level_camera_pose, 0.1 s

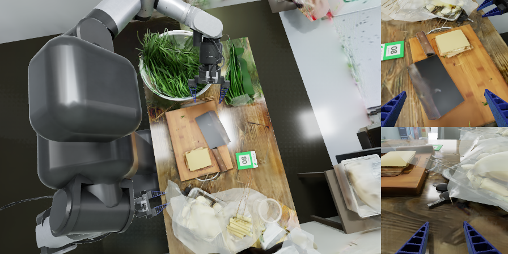R -109 1039 -89, 93 23 29, 30 0 -95, 46. L 73 855 318, -3 58 -81, -100 1 4, 103. Camera 1057, 0 97 23, 100 0 0
R473760228593523529530500405046 L518714329497558419400501504103

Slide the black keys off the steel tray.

R479761229593522529530500405045 L518714330497558419400500504103
